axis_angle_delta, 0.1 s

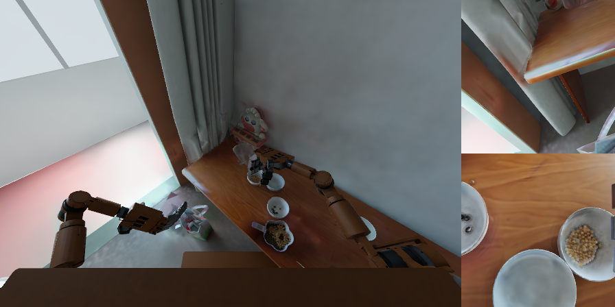R 562 -172 166, -53 6 -84, -81 25 53, 92, tips -132 -39 142, -196 -142 125, -175 -174 122, -148 -199 110. L 447 395 112, 91 31 -26, 32 -95 -1, 121, tips -131 38 143, -217 178 106, -192 209 105, -162 233 93. Base. Camera 89 1 880, 68 0 -73, 0 -100 0

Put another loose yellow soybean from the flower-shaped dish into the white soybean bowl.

right position: -0.9 -0.6 0.3; rotation: -0.85 -0.52 0.07 0.8; gripper: 9.1
left position: 0.0 0.0 0.0; index: 0.1 0.0 0.1; middle: 0.1 -0.1 0.1
